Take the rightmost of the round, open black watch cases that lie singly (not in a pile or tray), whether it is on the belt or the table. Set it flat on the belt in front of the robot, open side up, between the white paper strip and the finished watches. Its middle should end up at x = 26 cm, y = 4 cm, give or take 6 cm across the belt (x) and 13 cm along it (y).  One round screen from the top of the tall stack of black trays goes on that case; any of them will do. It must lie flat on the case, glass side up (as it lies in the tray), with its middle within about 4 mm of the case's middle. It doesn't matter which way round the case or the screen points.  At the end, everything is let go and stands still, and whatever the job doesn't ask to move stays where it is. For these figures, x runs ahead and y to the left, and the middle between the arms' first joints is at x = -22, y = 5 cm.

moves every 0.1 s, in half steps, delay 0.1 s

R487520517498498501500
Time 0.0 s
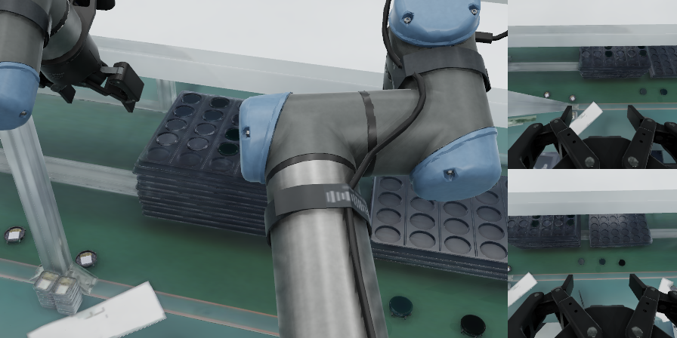C542 R550637410514589543596498474088 L446635434512589545597499475088

R447578559490496508500
R392664604477492517500
R336748618465488522500
R381682574474492514500
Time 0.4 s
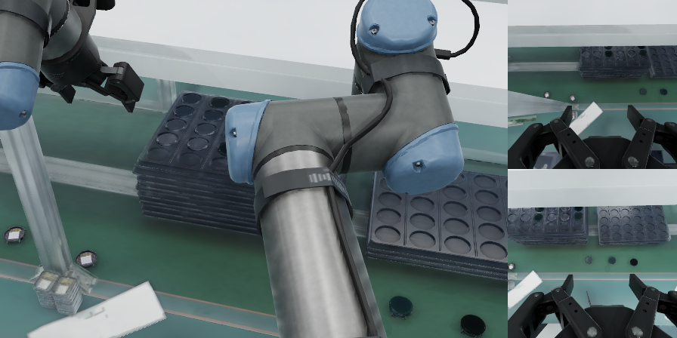C542 R538655421507593536597502477088 L446635434512589545597499475088

R363708542470492513500
R347740507463494513500
R364716499468492512500
R382698461469494506500
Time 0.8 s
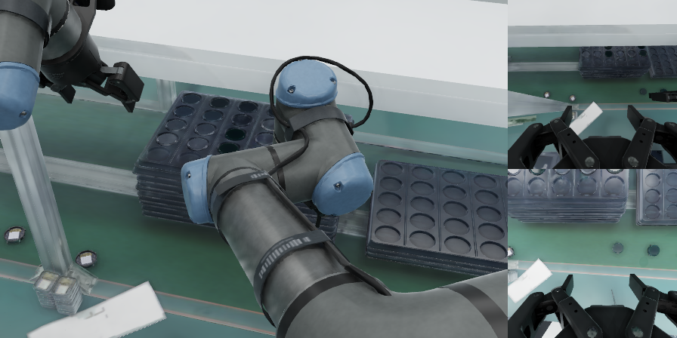C542 R512697429497599515598506481088 L446635434512589545597499475088

R397686436470496503500
R386722406460496502500
R436634427475498500500
R474558464487500501500
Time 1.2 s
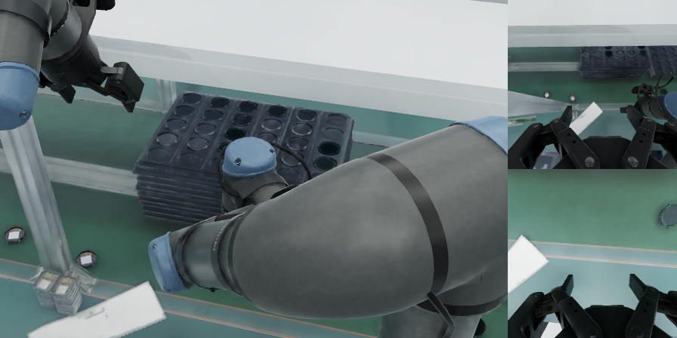C542 R493731417494600496598505483088 L446635434512589545597499475088

R494514492
hold
hold
hold
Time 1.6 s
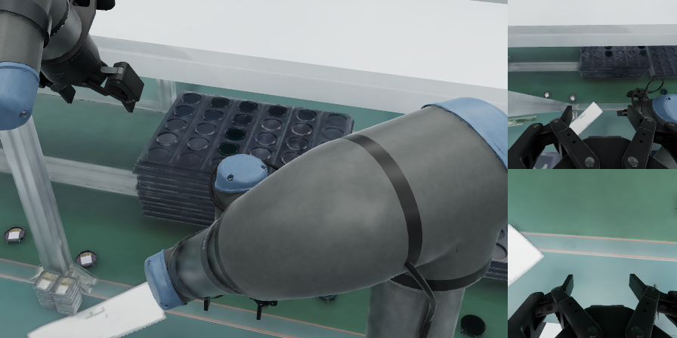C542 R491735414494600492598504482088 L446635434512589545597499475088

hold
R489498511
R463496540
R422494577
R380494609
R346500629
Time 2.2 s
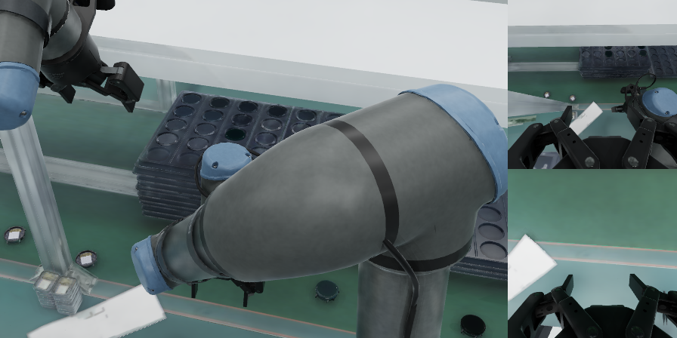C542 R482735423494600493598505482088 L446635434512589545597499475088

R321510637
R306522631
R302532615
R310540595
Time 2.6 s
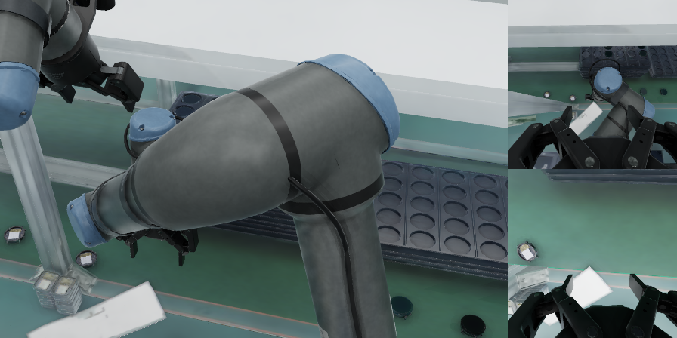C542 R450736447494600493598505482088 L446635434512589545597499475088

R332542572
R369536550
R416526528
R464512511
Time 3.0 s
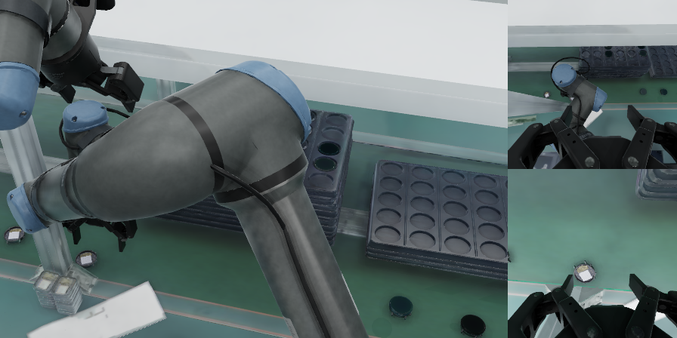C542 R420744461494600493598505482088 L446635434512589545597499475088

R491504502
hold
hold
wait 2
R494504498501500498474
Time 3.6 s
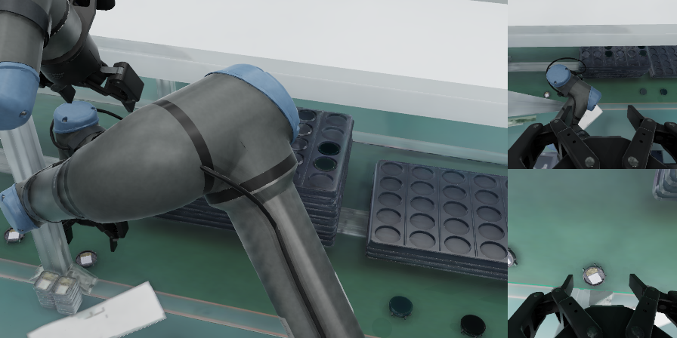C542 R419744461494600492598504482088 L446635434512589545597499475088

R491510496501500498474
R485514494502500499476
R485516494502498501493
R489518495
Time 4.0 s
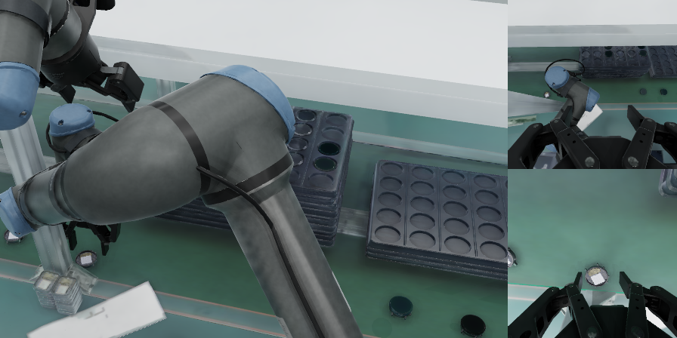C542 R417746461495600493598504482062 L446635434512589545597499475088

R493518496
R495516497
R497512497
R499510498
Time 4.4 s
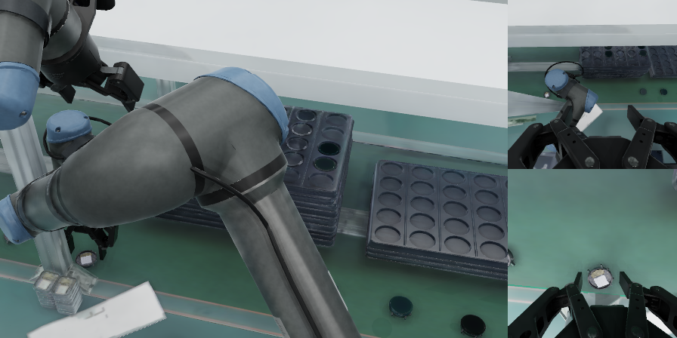C542 R416748460495600493598504483062 L446635434512589545597499475088

R501508498
R501506498501500498473
R501502498501500498473
R501502498500500500475
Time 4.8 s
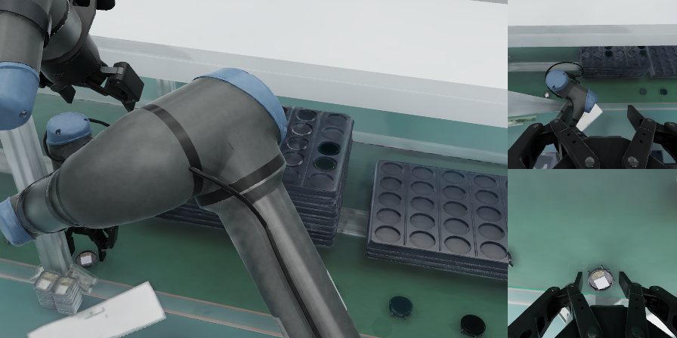C542 R416749460495600493598504483052 L446635434512589545597499475088

R501502498498500499492
R501500498500500500493
R502500499500500500493
R500500500500500500493
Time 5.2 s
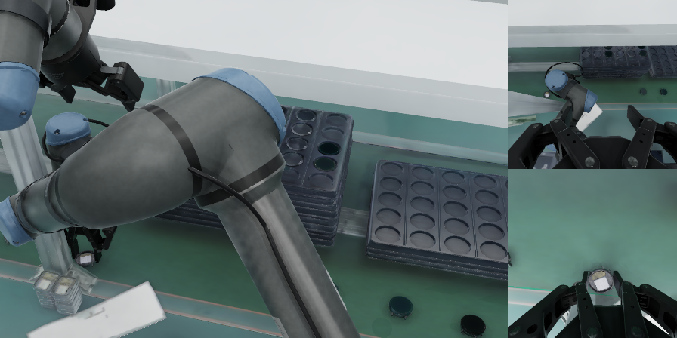C542 R416749460495600493598504483043 L446635434512589545597499475088

hold
hold
hold
hold
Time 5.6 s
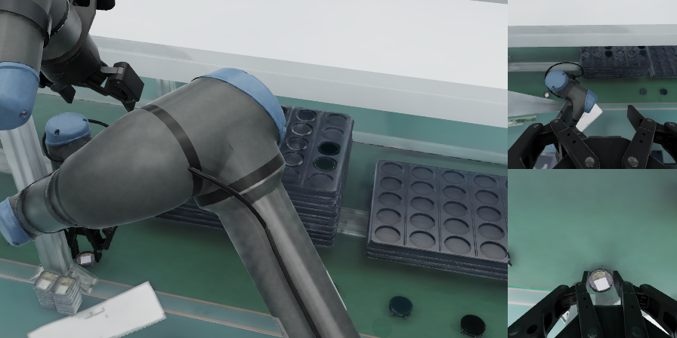C542 R416749460495600493599504483043 L446635434512589545597499475088

R501488502
R503476503
R515460504
R525448507
R521462506
R510482503
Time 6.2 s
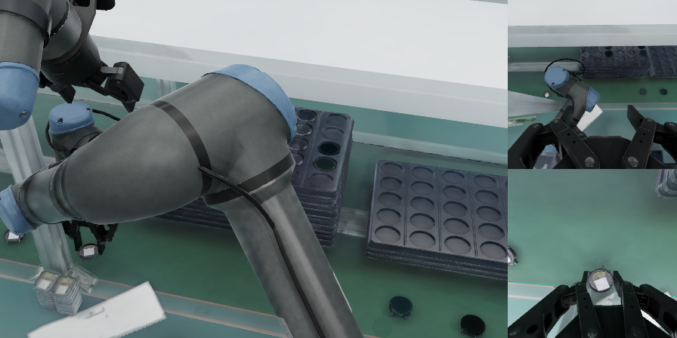C542 R419743461495600493598504483043 L446635434512589545597499475088

hold
hold
R518500501
R568502499504500501490
R636506494508502500490
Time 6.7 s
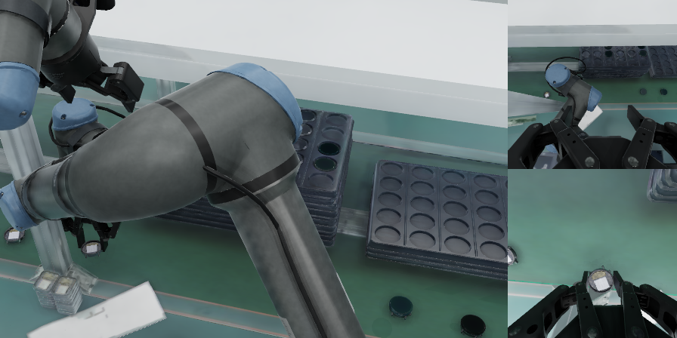C542 R423743461495600493599504483043 L446635434512589545597499475088

R693508483513502499490
R725512464513500497490
R732512443513500497490
R714510432511500497490
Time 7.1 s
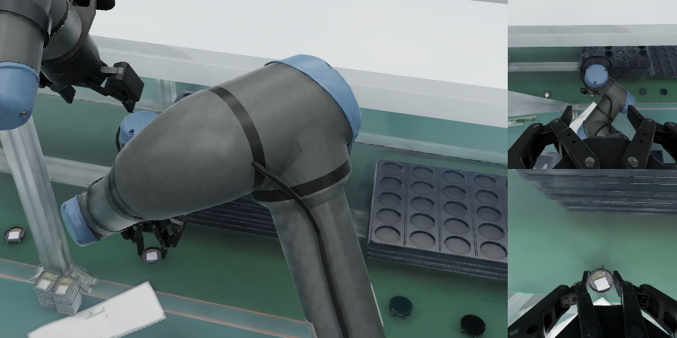C542 R455745457496600500598504483043 L446635434512589545597499475088

R673506432509502496490
R612504451507500498490
R552500476
R513498497
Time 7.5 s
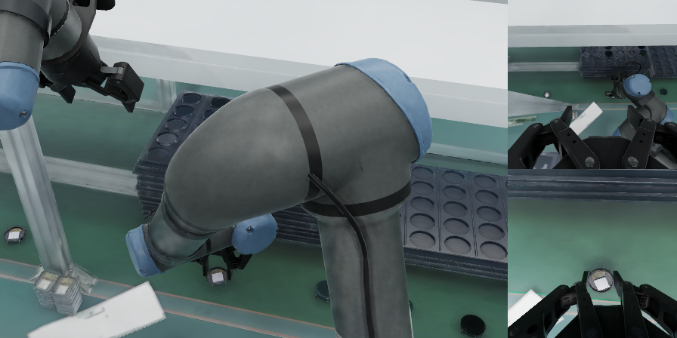C542 R484746446498600505598503483043 L446635434512589545597499475088

R499498502
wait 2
R499504502
R499508502
R500510500
R501508498
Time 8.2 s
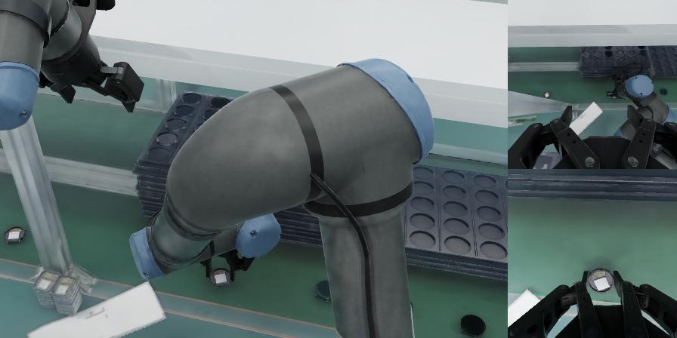C542 R485747446497600506598504483043 L446635434512589545597499475088

R501506498
R501504498
R501504498500500500514
R501502498500500500511
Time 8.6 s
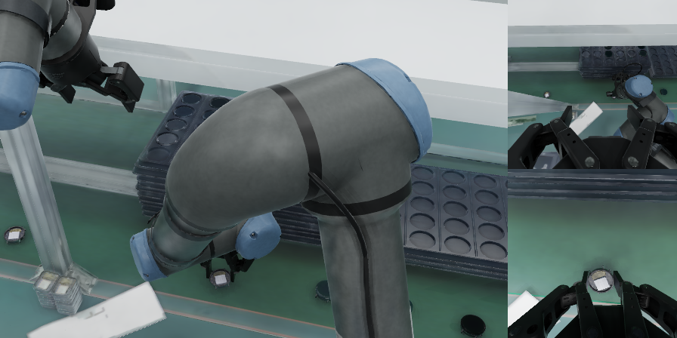C542 R485747446497600506598504483043 L446635434512589545597499475088

R501502498500500500511
hold
hold
hold
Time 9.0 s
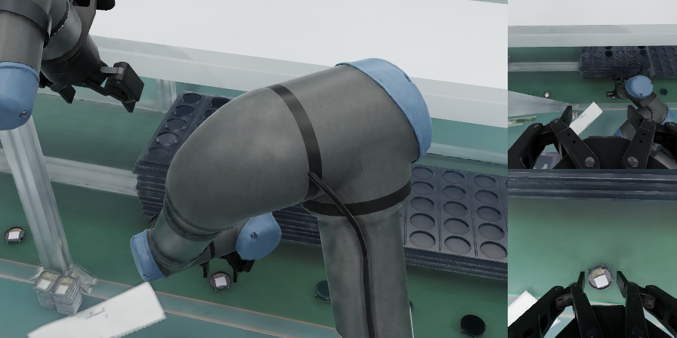C542 R485748446497600506598504483053 L446635434512589545597499475088

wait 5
R500488500500500500509
R500476500500500500509
R499474502500500500508
R504472499
R510474494502502499500
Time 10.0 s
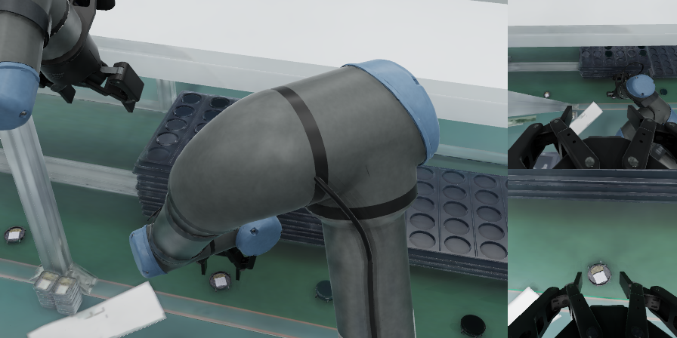C542 R485745445498600505598503483062 L446635434512589545597499475088

R515468490
R516472488504502499500
R514470487504502499500
R510480492
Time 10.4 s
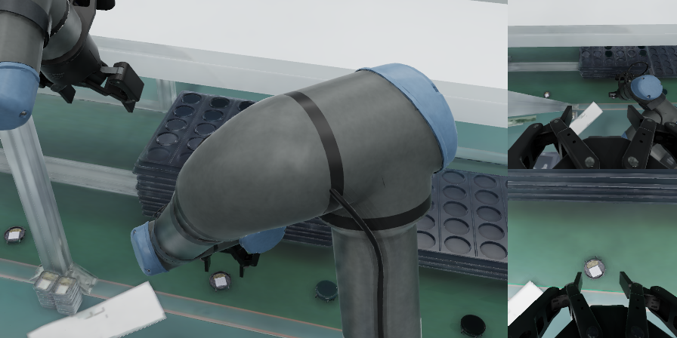C542 R488740443499600507598503482062 L446635434512589545597499475088

R510480494
R512480493504500501500
R518472488
R520472489504502499500
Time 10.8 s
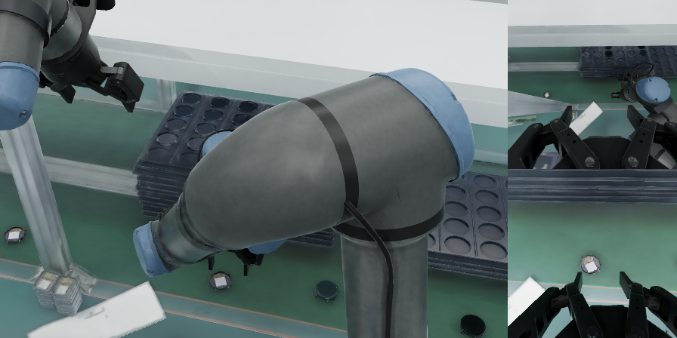C542 R489737441499600508598503481062 L446635434512589545597499475088

R520472489
R519474491504502499500
R519474491
R519474491504502499500
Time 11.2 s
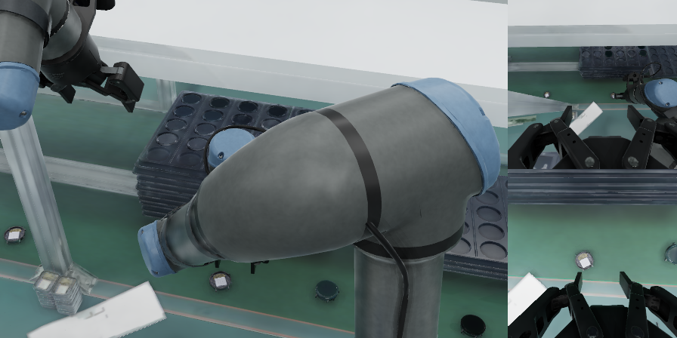C542 R493732439500599511598503480062 L446635434512589545597499475088

R520474489
R520474489504502499500
R520474489
R521472489504502499500
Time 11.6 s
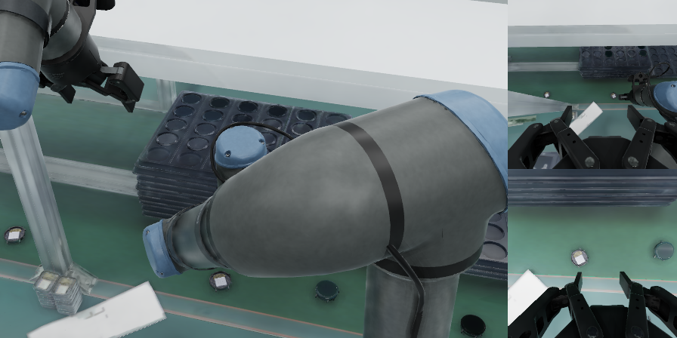C542 R496728437500599512598502480062 L446635434512589545597499475088

R517478492
R517478492
R517478492502502499500
R521474489
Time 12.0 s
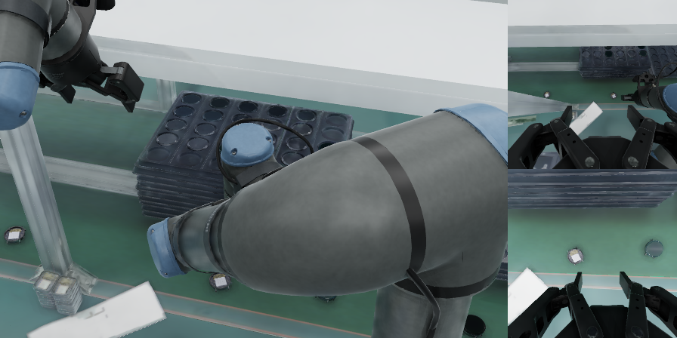C542 R499724435501599513598502479062 L446635434512589545597499475088

R521474489
R521474489502502501500
R521474489504502499500
R520476489
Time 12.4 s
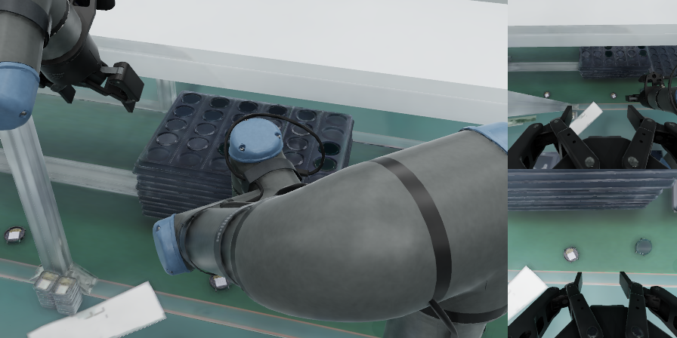C542 R503720433502599515597502478062 L446635434512589545597499475088

R520476489 L500500500500500500463
R521476489 L500500500500500500463
R522474487502502501500 L500500500500500500465
R522474487504502499500 L500500500500500500482
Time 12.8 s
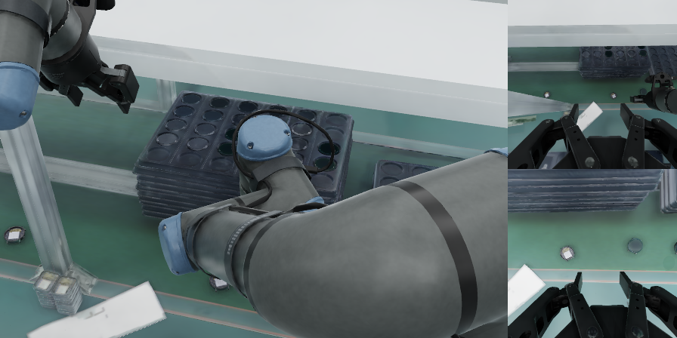C542 R506716431502599516597501477062 L446635434512589545597499475062

R521474489
R523476490
R521476489502502501500
R514480493
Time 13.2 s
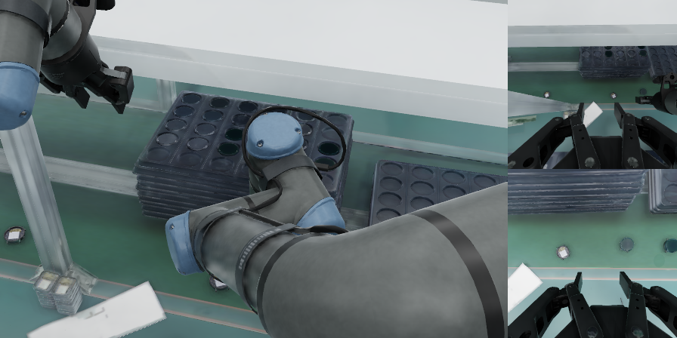C542 R510712429503598517597501476062 L446635434512589545597499475051

R514480493504502499500
R519480491
R521474489
R521474489
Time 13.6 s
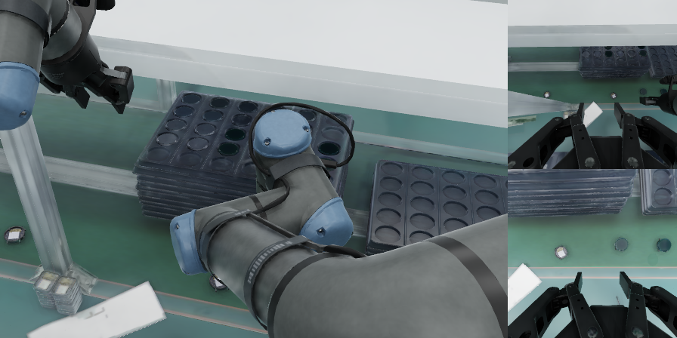C542 R513709427504598519597501476062 L446635434512589545597499475051

R521474489502502501500
R521472489504502499500
R521474489
R519480491
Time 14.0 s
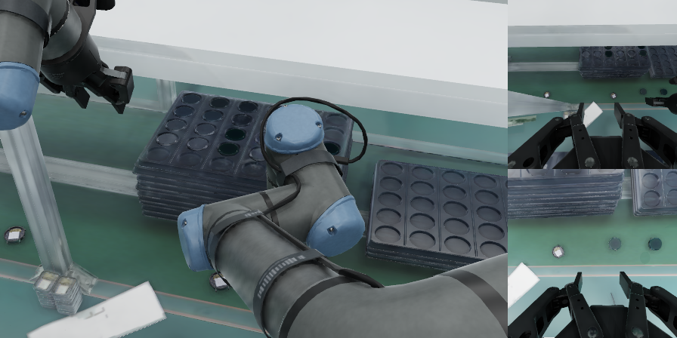C542 R517704425504598520597501475062 L446635434512589545597499475051

R519480492502500501500
R519476492
R521472491504502499500
R521474489
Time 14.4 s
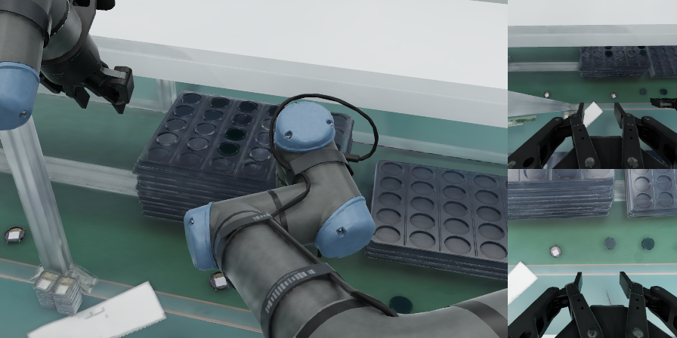C542 R520701423505598521597501475062 L446635434512589545597499475051

R521474491
R523476490502502501500
R523472492
R519476491504502499500
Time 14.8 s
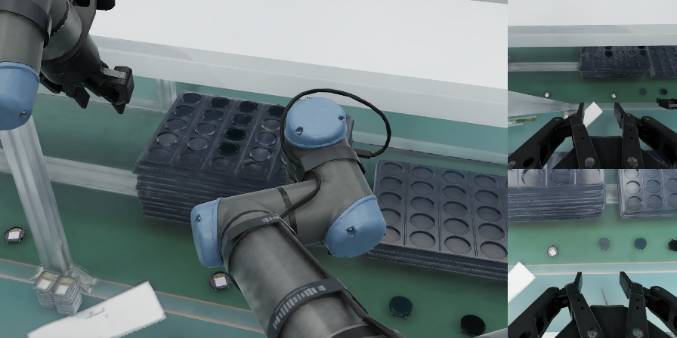C542 R524697421506597522596500474062 L446635434512589545597499475051

R519476492
R519476491
R523476490502500501500
R521474489504500501500
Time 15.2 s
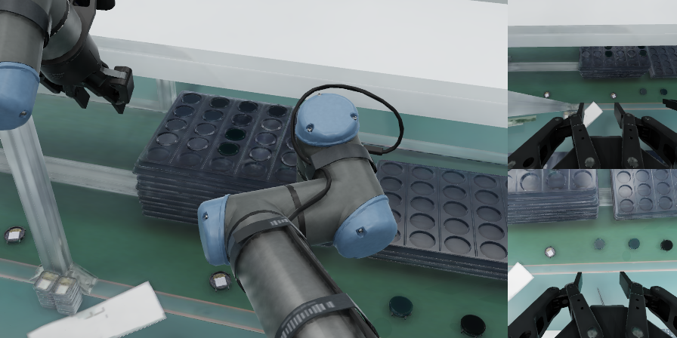C542 R528693419506597523596500473062 L446635434512589545597499475051

R523474490504502499500
R521472489
R523472492
R520476493504500501500
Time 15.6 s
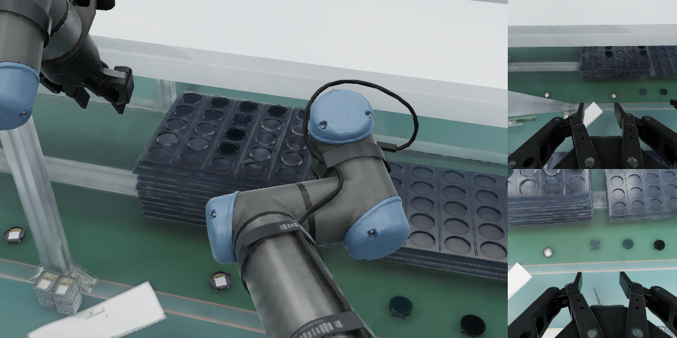C542 R532689417507597525596500472062 L446635434512589545597499475051

R519476491
R519476491504502499500
R522476487
R523474492
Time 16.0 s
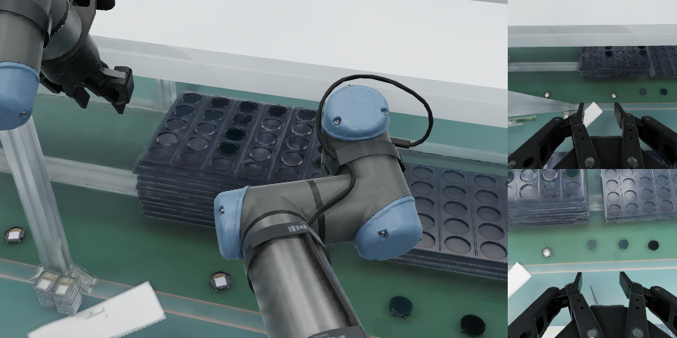C542 R535686415507596526596500472062 L446635434512589545597499475051

R523474490504502499500
R523474492
R523474490
R521478489
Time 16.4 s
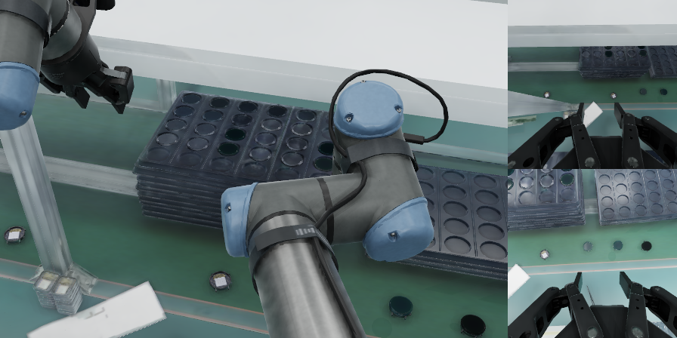C542 R539682413508596528596500471062 L446635434512589545597499475051

R519476491504500501500
R521476491
R523474490504502499500
R521474489
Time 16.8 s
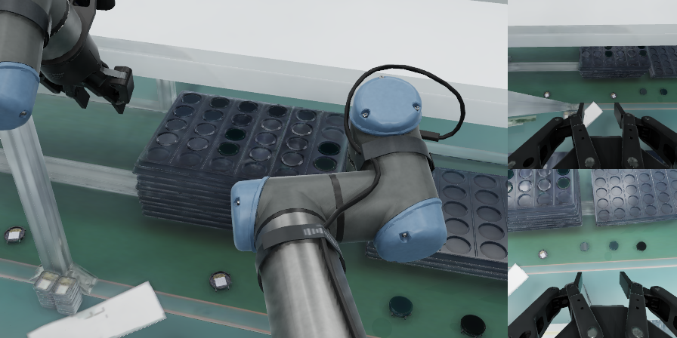C542 R543678411508595529596500471062 L446635434512589545597499475051

R521474489
R523472490504502499500
R523472490
R519478492
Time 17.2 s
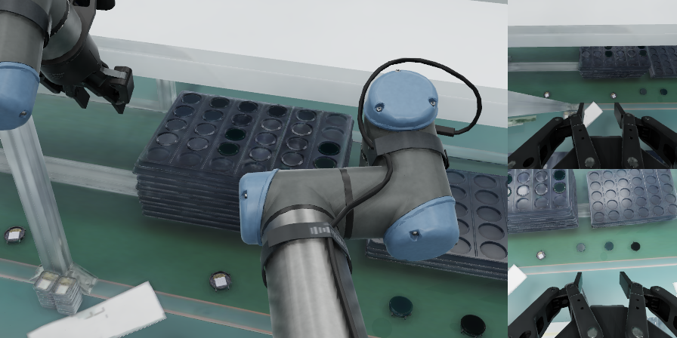C542 R547674409509595530595500469062 L446635434512589545597499475051

R519480492
R519478491502500499500
R523474490
R523474490504502499500
